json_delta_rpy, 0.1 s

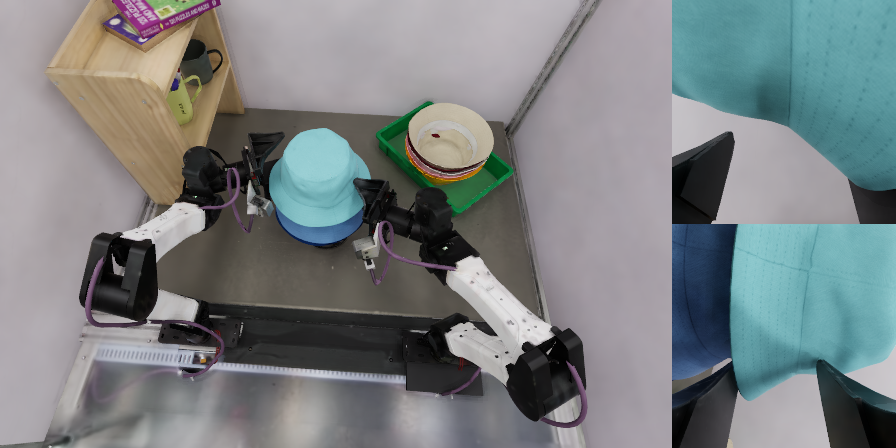R 280 -72 273, 40 89 -21, 4 21 98, 61. L 371 112 292, 34 -94 3, 4 -1 -100, 86. Camera -164 -47 958, 47 3 -88, 7 -100 0

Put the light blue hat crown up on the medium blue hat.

{"right": {"position": {"x": 0.0, "y": -0.1, "z": -0.9}, "grip": 0.70}, "left": {"position": {"x": -0.2, "y": -0.2, "z": 0.9}}}
